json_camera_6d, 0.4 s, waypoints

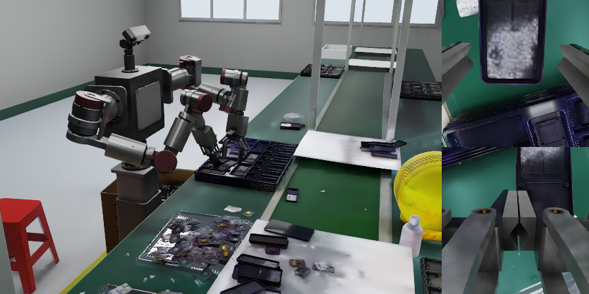R -19 67 1862, 29 71 64, 78 21 -59, 1. L 45 61 1908, -15 98 15, -78 -21 58, 70. Camera 820, 0 -94 -34
{"right": {"position": [-0.019, 0.067, 1.862], "rotation": [0.554, -0.674, 0.488, 0.779, 0.213, -0.590], "gripper": 0.001}, "left": {"position": [0.045, 0.061, 1.908], "rotation": [-0.601, 0.032, -0.799, -0.785, -0.213, 0.582], "gripper": 0.070}}

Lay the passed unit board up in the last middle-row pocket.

{"right": {"position": [-0.021, 0.068, 1.863], "rotation": [0.552, -0.674, 0.490, 0.782, 0.215, -0.585], "gripper": 0.000}, "left": {"position": [0.045, 0.061, 1.907], "rotation": [-0.600, 0.032, -0.799, -0.785, -0.213, 0.581], "gripper": 0.040}}
